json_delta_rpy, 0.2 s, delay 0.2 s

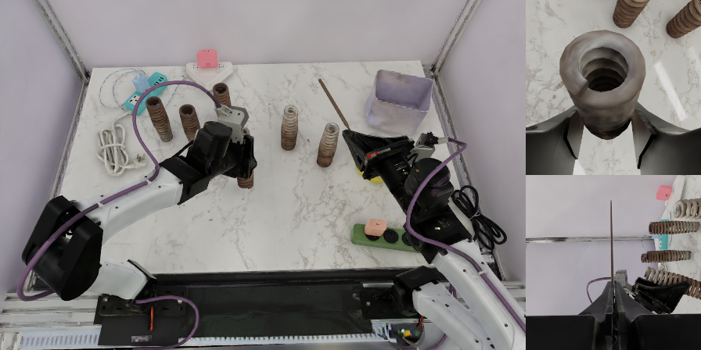R 272 -154 302, 92 38 -1, -1 -1 -100, 3. L 316 74 132, 69 -43 -58, -39 -90 20, 47. Camera -184 15 936, 49 1 -87, 2 -100 -1

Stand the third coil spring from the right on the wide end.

{"right": {"grip": 0.00}, "left": {"position": {"x": 16.9, "y": -16.0, "z": -17.0}, "rotation": {"roll": 1.1, "pitch": -2.6, "yaw": -2.7}, "grip": 0.02}}
